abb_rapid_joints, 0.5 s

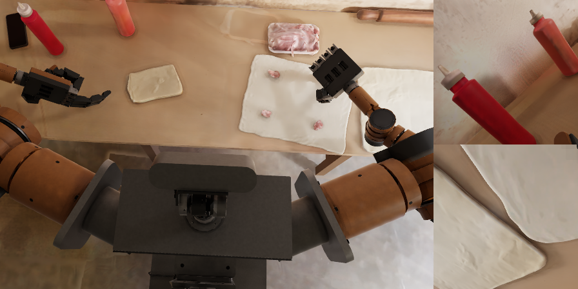R joints 92 -62 63 90 -67 -16 -115, 491 -424 31, 14 -38 -92, -99 -2 -14, 12, tips -93 -81 141, -90 -104 138, -54 -103 134, -38 -90 42, -19 -109 35. L joints -69 -53 -155 93 -109 -126 -16, 432 519 115, 93 1 -36, 1 -100 0, 151, tips -94 46 167, -184 208 115, -159 231 111, -37 91 43, -19 109 35. Camera -147 -21 1189, 30 1 -95, 5 -100 1
T_ROB_R: MoveAbsJ [91.6,-61.5,63.4,90.3,-67.3,-16.1,-114.8], vmax, fine, tool0;
T_ROB_R: g_MoveTo 11.7;
T_ROB_R: Set_thumb [-93.4,-81.4,140.8];
T_ROB_R: Set_index [-90.4,-103.9,138.3];
T_ROB_R: Set_middle [-53.8,-103.2,133.8];
T_ROB_R: Set_ring [-37.6,-90.4,41.7];
T_ROB_R: Set_little [-19.1,-109.0,34.6];
T_ROB_L: MoveAbsJ [-69.4,-53.3,-154.5,93.2,-109.0,-126.0,-15.7], vmax, fine, tool0;
T_ROB_L: g_MoveTo 151.0;
T_ROB_L: Set_thumb [-94.2,46.2,166.8];
T_ROB_L: Set_index [-183.7,208.0,114.6];
T_ROB_L: Set_middle [-159.3,231.5,111.2];
T_ROB_L: Set_ring [-36.8,90.6,43.0];
T_ROB_L: Set_little [-18.7,109.2,34.7];

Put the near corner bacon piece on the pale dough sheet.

T_ROB_R: MoveAbsJ [89.9,-62.5,65.0,90.7,-68.1,-14.8,-115.2], vmax, fine, tool0;
T_ROB_R: g_MoveTo 44.6;
T_ROB_R: Set_thumb [-94.5,-75.8,147.0];
T_ROB_R: Set_index [-97.5,-117.5,152.0];
T_ROB_R: Set_middle [-74.0,-135.3,148.9];
T_ROB_R: Set_ring [-37.5,-90.6,42.2];
T_ROB_R: Set_little [-19.0,-109.1,35.1];
T_ROB_L: Set_thumb [-94.3,46.0,166.9];
T_ROB_L: Set_middle [-159.2,231.4,111.4];
T_ROB_L: Set_little [-18.8,109.3,34.6];
